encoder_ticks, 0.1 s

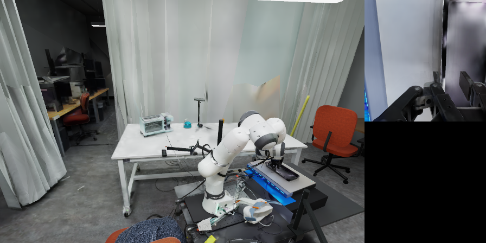R joints -68 -31 -108 -134 -59 150 133, 571 65 135, 30 5 -95, 95 6 31, 33. Camera -458 -783 926, 28 90 -34, 95 -30 0
1270,1697,815,529,1380,3757,3557,33

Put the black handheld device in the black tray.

1024,1721,1062,487,1488,3681,3443,32
